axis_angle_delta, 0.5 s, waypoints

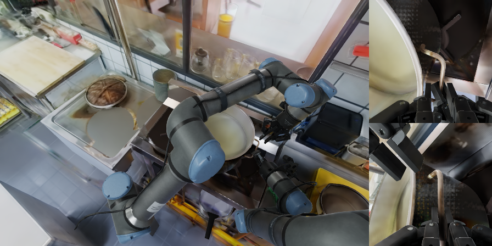R 442 -103 193, 65 62 -43, 0 -57 -82, 9. L 491 -118 252, -33 31 -89, 3 -94 -33, 21. Camera -88 -62 1006, 50 31 -81, 53 -85 0

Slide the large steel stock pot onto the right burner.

right gripper: 0.0
left position: -1.5 1.4 3.8; rotation: -0.88 0.07 0.46 0.1; gripper: 2.0
